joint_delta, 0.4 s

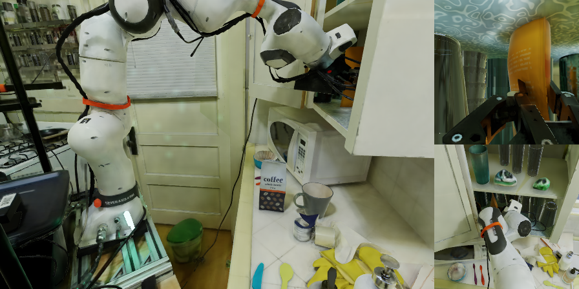R joints -24 10 6 -104 68 166 -76, 739 -261 442, 87 -4 -49, 5 100 0, 28. Camera 6 -685 529, 44 82 -37, 88 -48 -4

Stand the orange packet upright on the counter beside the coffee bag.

R500504501503494504504472
